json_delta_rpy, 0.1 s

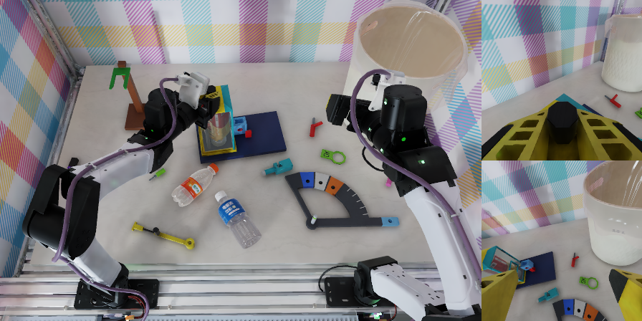R 325 -252 335, 89 11 -44, 0 -97 -25, 93. L 446 71 236, 80 -57 -18, -58 -81 0, 24. Camera -166 -6 948, 50 1 -87, -1 -100 -1

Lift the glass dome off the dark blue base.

{"left": {"position": {"x": 0.2, "y": 0.2, "z": 2.1}, "rotation": {"roll": 0.2, "pitch": 0.0, "yaw": -0.1}, "grip": 0.00}}
